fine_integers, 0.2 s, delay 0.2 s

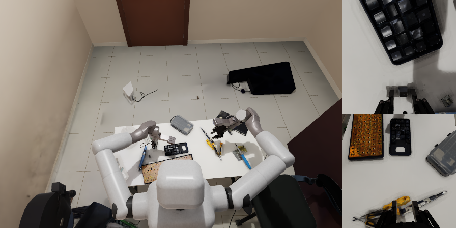R 437 -278 131, -6 61 -79, 100 8 -1, 28. L 447 121 18, 0 0 -100, -96 29 0, 29. Camera -116 24 1296, 54 -2 -84, -8 -100 -2
43660,-27807,13135,-17543,-19015,-5958,2805,44683,12144,1784,-18699,25198,-4,2916

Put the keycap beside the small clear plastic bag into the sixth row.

43673,-27829,13121,-17537,-19033,-5961,2837,44613,12166,1727,-18422,25404,-32,2980
